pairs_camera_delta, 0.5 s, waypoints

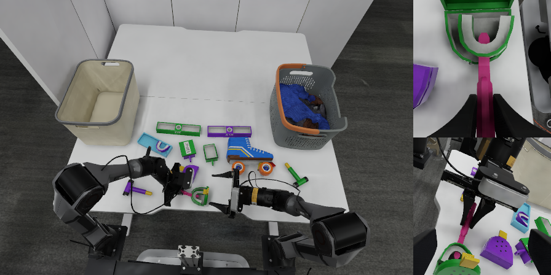R 27 183 828, -92 -6 37, 11 -99 9, 90. L -103 210 937, 31 54 79, -17 84 -51, 14. Camera 973, 2 -51 -86

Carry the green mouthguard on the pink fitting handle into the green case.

R: grip=+1 | L: position x=+0 y=+7 z=+15 rotation rx=+0.9 ry=+0.2 rz=+0.1 grip=-14
